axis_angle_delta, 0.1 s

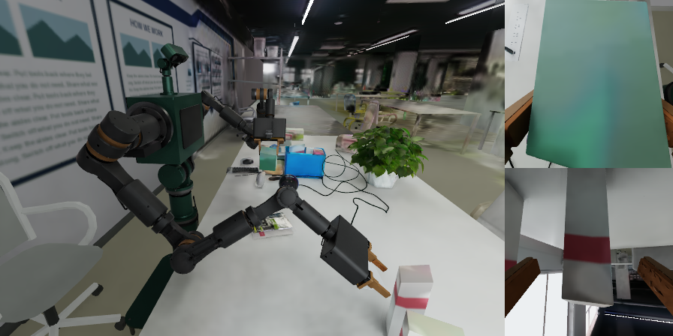R 679 -523 142, 78 -24 -57, 30 95 1, 72. L 401 24 272, 1 -57 -82, -100 0 0, 67. Camera 429 -985 567, -9 94 -34, 100 10 0

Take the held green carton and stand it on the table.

right position: -0.1 1.8 0.0; rotation: 0.52 0.53 0.67 2.9; gripper: 7.2
left rotation: -0.74 -0.49 0.46 0.1; gripper: 6.0
